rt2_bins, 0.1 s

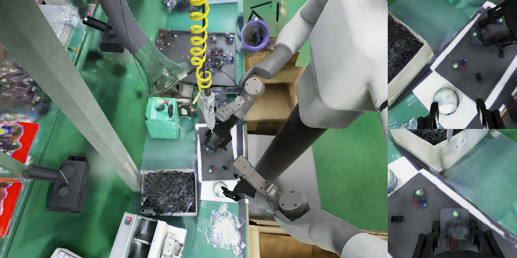R 322 78 31, 52 63 -57, 78 -63 1, 41. L 258 232 86, 51 -43 -74, -65 -76 0, 53. Camera 364 460 893, 3 -46 -89, -100 -7 0

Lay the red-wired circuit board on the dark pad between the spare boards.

0 128 128 125 129 129 129 255 128 128 128 128 128 128 64
